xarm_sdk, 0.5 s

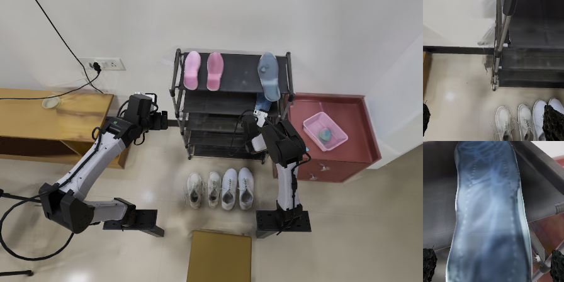R 479 -251 168, 83 -34 -43, -39 -92 -3, 89. L 352 201 387, 70 -6 -71, -6 -100 1, 90. Camera -143 -46 1118, 47 3 -88, 1 -100 -2
right.set_servo_cartesian([478.9, -251.1, 168.3, -175.5, -64.2, -27.1])
right.set_gripper_position(808)
left.set_servo_cartesian([352.3, 201.4, 387.5, 178.8, -44.5, -2.8])
left.set_gripper_position(811)

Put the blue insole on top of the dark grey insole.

right.set_servo_cartesian([480.9, -249.1, 166.4, -175.3, -63.9, -26.5])
right.set_gripper_position(817)
left.set_servo_cartesian([352.3, 201.4, 387.5, 178.9, -44.4, -2.9])
